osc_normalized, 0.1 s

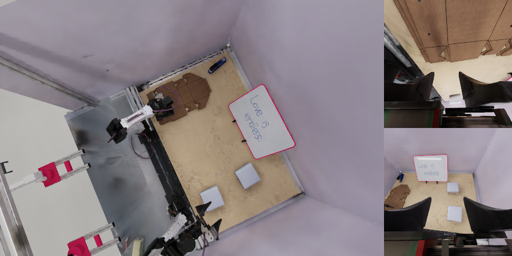R 196 -277 454, 97 8 -21, 7 -100 -6, 89. L 183 299 82, 11 1 -99, 99 -11 10, 70. Camera 236 43 1490, 4 8 -100, 89 -45 0

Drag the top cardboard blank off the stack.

[0.000, 0.000, 0.000, 0.000, 0.000, 0.000, -1.00, -0.007, -0.001, -0.038, -0.001, 0.007, 0.003, -0.60]
